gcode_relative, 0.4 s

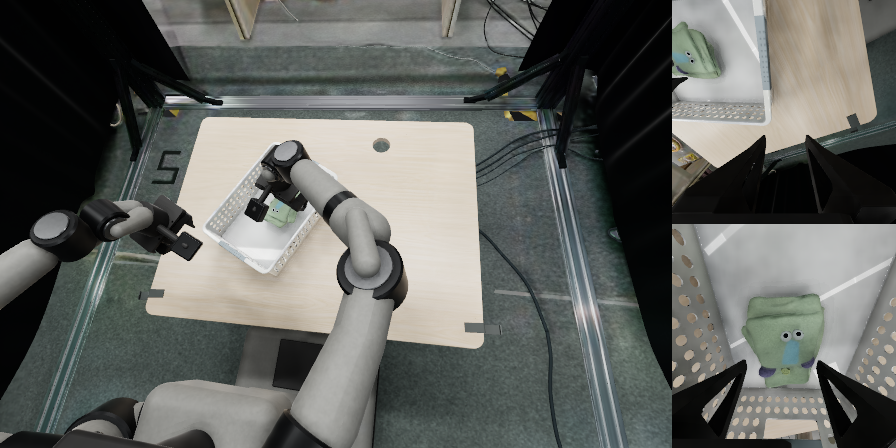R 525 28 45, -1 -1 -100, 45 89 -1, 86. L 373 220 141, 10 -5 -99, -88 45 -11, 48. Base. Camera 174 -214 801, 36 14 -92, 13 -99 -10

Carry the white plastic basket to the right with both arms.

T1 G91 G1 X5.6 Y-3.9 Z60.8 A0.6 B-1.0 C-1.3 S86.4
T2 G91 G1 X4.7 Y-7.2 Z-1.7 A0.4 B0.1 C0.5 S49.1
